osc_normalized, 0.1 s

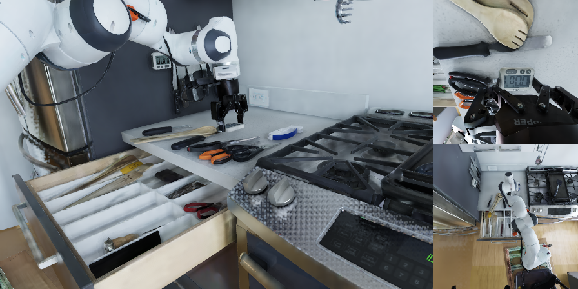R 764 151 37, 0 -6 -100, 100 -5 0, 84. Camera 48 -498 321, 66 67 -33, 69 -72 -7

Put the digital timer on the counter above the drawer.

[0.000, 0.000, -0.014, 0.000, 0.000, 0.000, -0.01]
